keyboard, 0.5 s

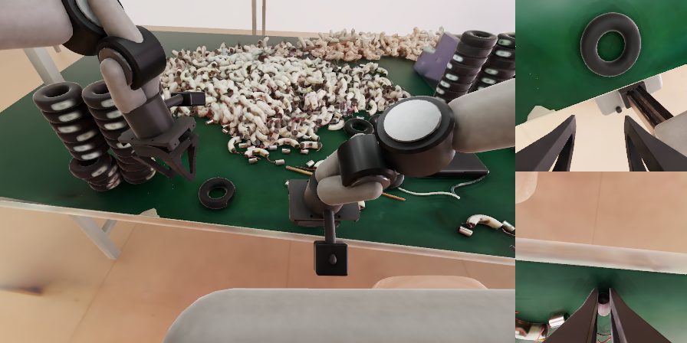R 100 393 258, 1 97 23, -100 1 2, 9. L -130 311 295, 22 97 -9, 89 -24 -38, 40. Base. Camera 407, 0 72 69, 100 0 0

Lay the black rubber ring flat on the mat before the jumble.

R> r15 s5 k1 x9 L> d1 f12 w14 q1 x1
